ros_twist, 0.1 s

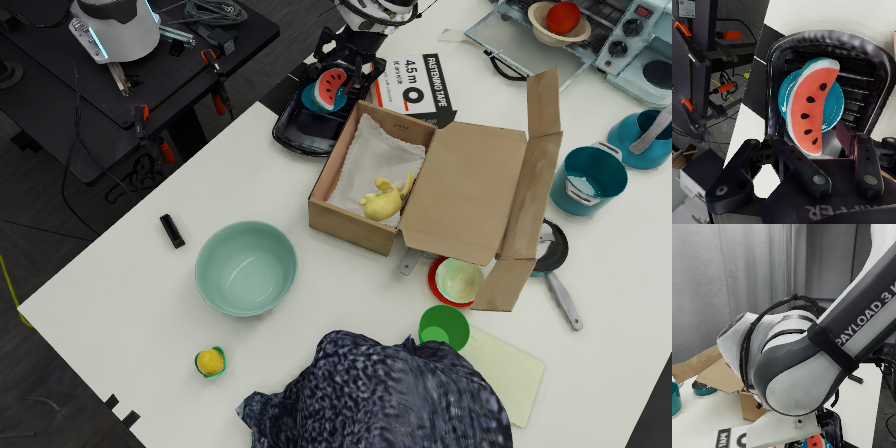R 489 153 71, -32 -32 -89, 81 38 -44, 64. Camera 925 -379 790, -28 35 -89, 78 63 0

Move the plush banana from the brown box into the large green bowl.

twist: {linear: {x: 0.053, y: -0.035, z: 0.091}, angular: {x: -0.07, y: -0.48, z: -0.53}}
gripper: {position: 0.063}
